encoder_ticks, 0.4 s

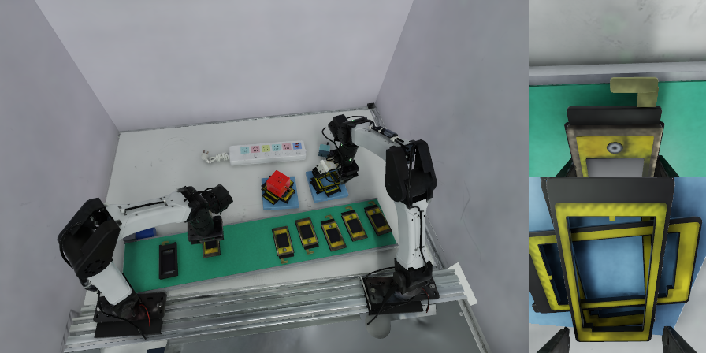R joints 15 126 97 -61 0 -90, 406 -290 51, 0 1 -100, 97 25 0, 68. L joints -51 99 62 -52 1 -57, 186 171 60, -1 0 -100, 10 -100 0, 55. Camera -180 -6 967, 55 -1 -84, -6 -100 -3
2220,3480,3153,1355,2047,1028,68,1471,3180,2752,1455,2056,1404,55

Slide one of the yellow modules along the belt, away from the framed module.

2219,3493,3146,1365,2046,1027,68,1390,3263,2915,1379,2055,1315,40
